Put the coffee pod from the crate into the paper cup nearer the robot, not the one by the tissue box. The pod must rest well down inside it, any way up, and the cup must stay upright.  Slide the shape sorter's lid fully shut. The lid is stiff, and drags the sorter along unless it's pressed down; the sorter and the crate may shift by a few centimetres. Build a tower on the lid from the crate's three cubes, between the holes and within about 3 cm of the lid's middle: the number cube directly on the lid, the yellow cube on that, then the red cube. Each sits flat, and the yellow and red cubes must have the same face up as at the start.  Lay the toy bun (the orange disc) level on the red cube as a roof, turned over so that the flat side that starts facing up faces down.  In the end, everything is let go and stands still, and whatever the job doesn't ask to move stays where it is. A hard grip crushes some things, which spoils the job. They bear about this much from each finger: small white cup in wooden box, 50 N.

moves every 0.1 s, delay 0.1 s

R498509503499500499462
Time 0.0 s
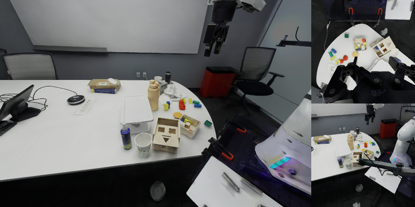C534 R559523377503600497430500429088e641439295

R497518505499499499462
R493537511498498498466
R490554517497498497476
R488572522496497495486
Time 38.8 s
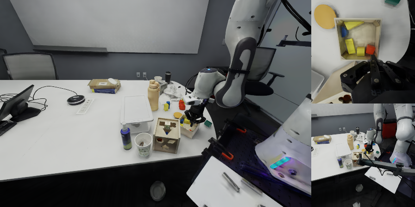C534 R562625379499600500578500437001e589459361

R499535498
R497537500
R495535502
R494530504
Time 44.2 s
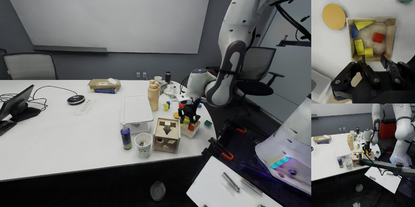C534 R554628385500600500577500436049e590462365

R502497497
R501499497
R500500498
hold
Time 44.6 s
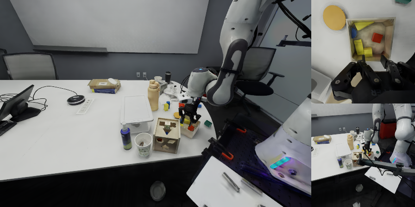C534 R555627385500600500576500436049e590461364

hold
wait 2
R498507502500496500493
R496514504500493500493
R495523504500492500495
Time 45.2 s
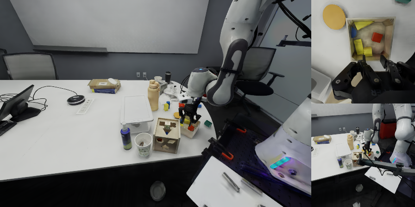C534 R555627385500600500577500436045e590461364

R493532505500492500500
R494537505500493500500
R493538505500495501500
R494536505501496501500
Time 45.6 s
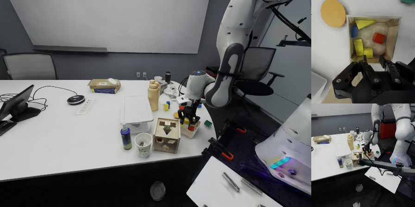C534 R555632385501600499580499440042e587465366

R495534505501497501500
R495526505501498501500
R495519505
R495513505
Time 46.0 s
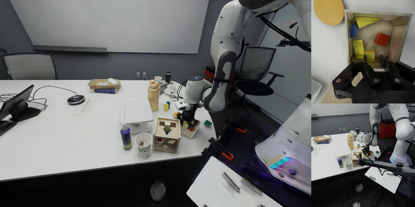C534 R554638385502600499582498442042e583471368

R496510505
R497510503
R497510503
R497509502
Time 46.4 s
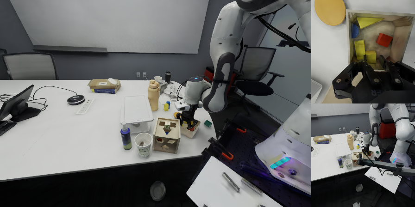C534 R554639386501600499582499442042e582472369

R498507501
R498504501
hold
hold
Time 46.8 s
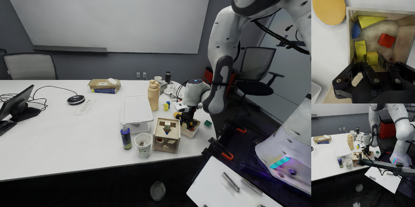C534 R553642386501600500582499443042e580474369

R500498500
R501498500
R501498499
R501498499
R501498499
R501498499
R501498499
R501498499
R501498499500500500460
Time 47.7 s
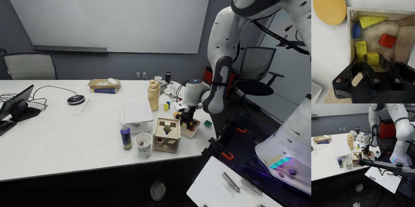C534 R553642386500600500582500443042e580475369

R501498499500500500460
R501498499500500500462
R501498499500500500471
R501498499500500500471
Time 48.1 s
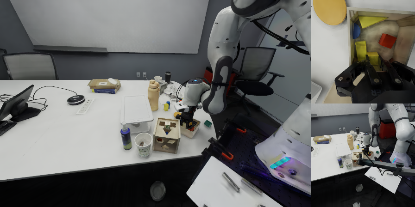C534 R553642386500600500582500443030e580475369

R500498500500500500471
hold
hold
hold
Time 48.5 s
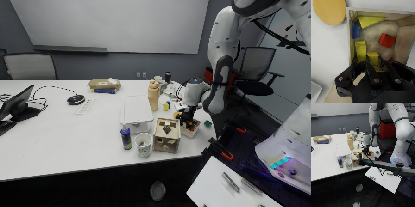C534 R553641386500600500582500443030e580474369

hold
R503492499
R506485498
R506470499
R506457500
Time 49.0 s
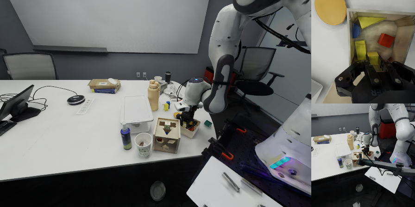C534 R553639386500600500582500442030e582472368

R503438499500506499490
R500423498500511499490
R496412493500522499490
R494407488500530498490
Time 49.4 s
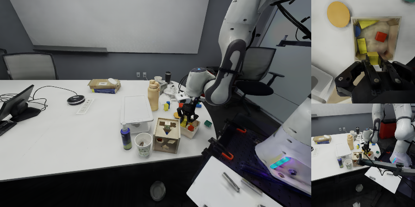C534 R551624386498600500576501435030e593460363

R485412478500538498490
R477419470500543498490
R460442461500545498490
R446461456500545498490
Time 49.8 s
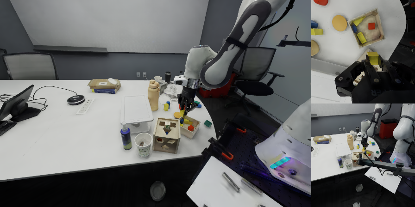C534 R544599381499600500546501411030e603444346

R442484456499542499490
R441500458498539500490
R453513471497532500490
R466522484497525500490
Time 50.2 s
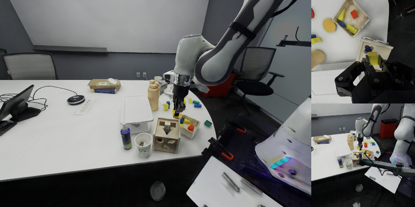C534 R529592366499600503506503400030e600441335

R479522496497516499490
R485517502497509499490
R487511504497505500490
R488507504498503501490
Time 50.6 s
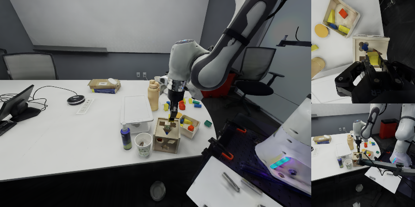C534 R525596363501600502490502401030e596443338

R489505503
R489504502
R490504501
R493504500
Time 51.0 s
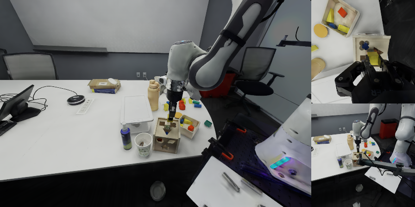C534 R523597364500600501488501401030e595444340

R496503500
hold
hold
R501498500
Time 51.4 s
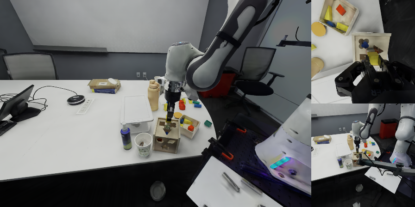C534 R522598364500600500487500401030e593445341

R502498500
R502498500
R502498500
R502498500
R502498500
R502498500
R502498500
R502502500
R502507500
R501511500
R500515498
R499515497
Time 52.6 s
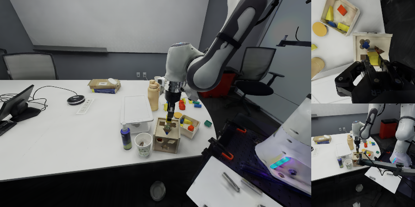C534 R522599365500600501488501401030e593446342

R499513497
R498510498
R498507498
R498506499
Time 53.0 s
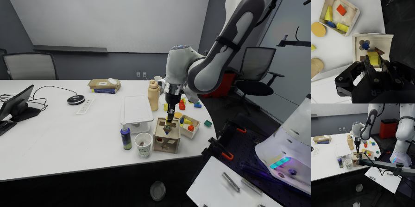C534 R523601364500600501488501401030e592447343

R497506499
R498505499
R498504499
R498502500
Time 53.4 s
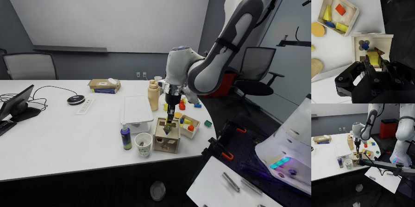C534 R522602364500600500488500401030e591447343

R498501501
R498500501
hold
hold
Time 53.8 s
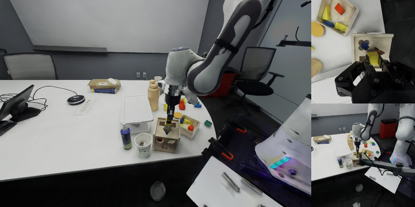C534 R522602364500600500488500401030e591448344

hold
hold
R501499500500500499520
R501499500500500499520
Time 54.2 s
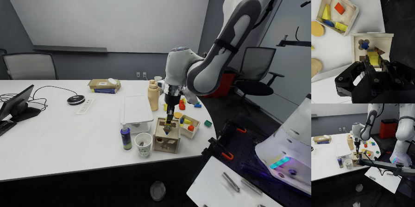C534 R522602364500600500488500401030e591448344

R501499500500500499520
R501500500500500499512
hold
hold
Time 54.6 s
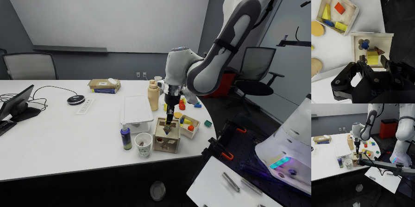C534 R522602364500600500488500401049e591448344

hold
hold
hold
hold
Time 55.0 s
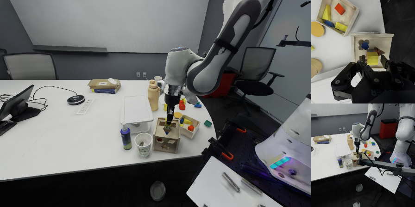C534 R522602364500600500488500401049e591447344

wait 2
R502492499
R504484498
R510472501500502500500
R515461505500504501500
R535470518500511501500
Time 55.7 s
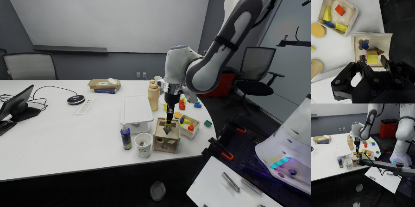C534 R522600364501600500486500401049e592446342

R554483530501518501500
R571498536501523500500
R577508538500526500500
R574519536501529502500
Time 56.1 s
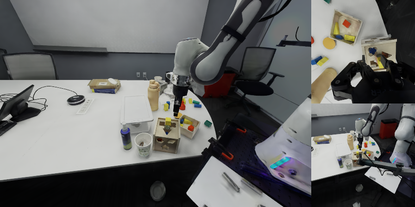C534 R535596374502600499468500405049e599442339

R569526533501531503500
R559539530501532503500
R550550528501531502500
R537557522500528502500
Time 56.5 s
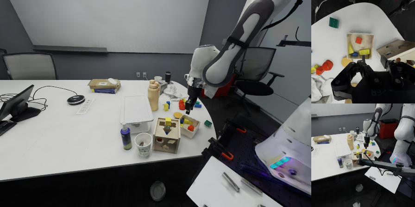C534 R556603386502600500440501420049e602444345

R527560515500525502500
R516552508500519502500
R510543504500514502500
R503527503501508502500
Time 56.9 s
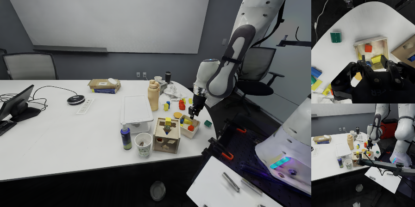C534 R567618390502600499422501438049e597452357

R500514503501504502500
R498505503501502502500
R497500502
R497499501
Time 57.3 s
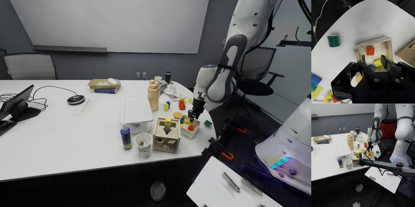C534 R568624391502600499419501441049e593457361

R498499500
hold
hold
R501500498
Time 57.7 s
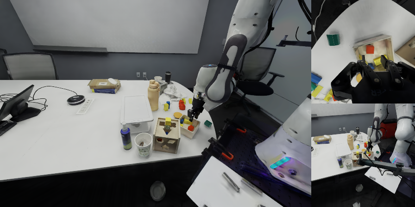C534 R567623391500600500419500441049e593457361

R501500498
R502500498
hold
hold
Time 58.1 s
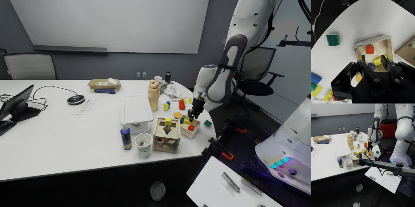C534 R567624391500600500419500442049e593457361

hold
hold
hold
hold
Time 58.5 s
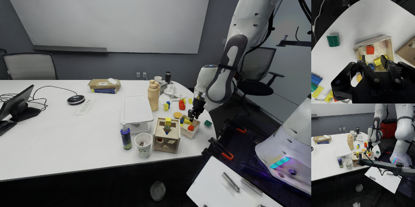C534 R568624391500600500418500442049e594457361

hold
hold
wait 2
R500508500
R500517500
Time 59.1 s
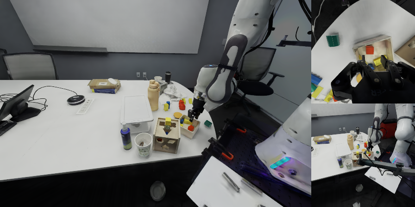C534 R567624391500600499418500442049e593457362

R499530500
R499541501500499499500
R499543503
R499542505
